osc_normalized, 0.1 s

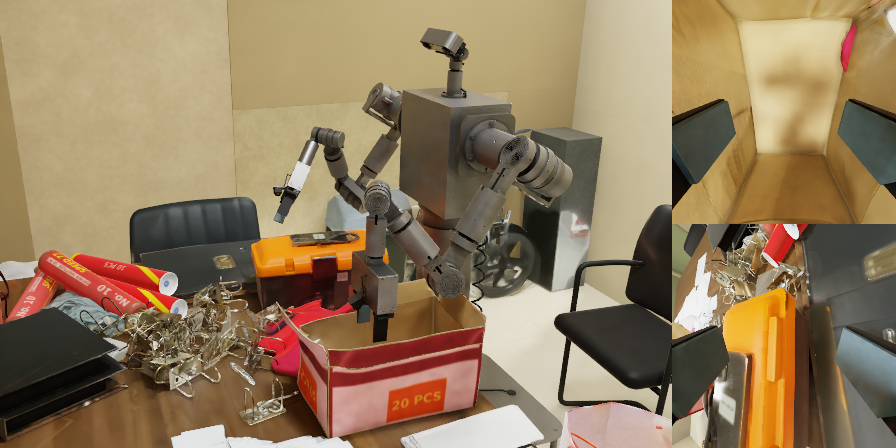R 408 -275 228, 54 42 -73, -8 -84 -54, 82. L 398 405 193, 3 0 -100, -1 -100 0, 82. Camera 942 1680 934, -32 -88 -34, -94 34 0

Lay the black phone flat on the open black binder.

[-0.025, 0.010, 0.029, -0.021, 0.026, 0.029, -1.00, 0.000, 0.000, 0.000, 0.000, 0.000, 0.000, -1.00]
